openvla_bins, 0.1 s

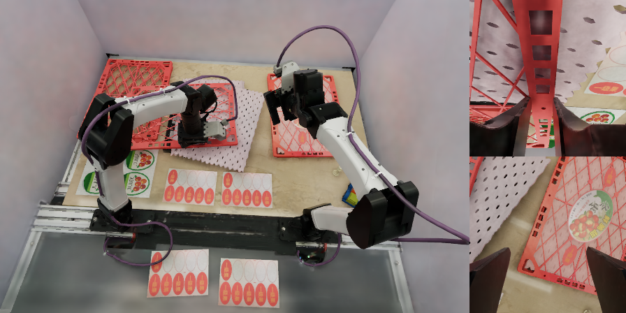R 166 -158 821, -16 -39 91, 92 -40 -1, 89. L -177 -51 924, -3 47 88, 6 88 -47, 25. Camera 867, 2 -46 -89

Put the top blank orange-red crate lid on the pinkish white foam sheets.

120 131 140 118 120 106 255 128 128 128 128 127 128 24
